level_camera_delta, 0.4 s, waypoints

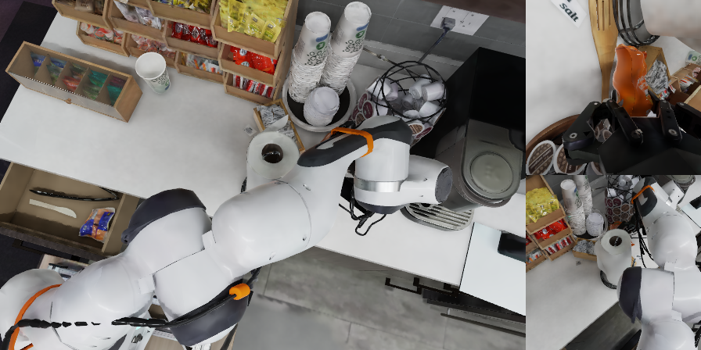R 182 885 303, -46 78 42, -72 -61 34, 57. Camera 1177, 0 96 27, 100 0 0

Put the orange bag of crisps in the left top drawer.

R527379449488468482499
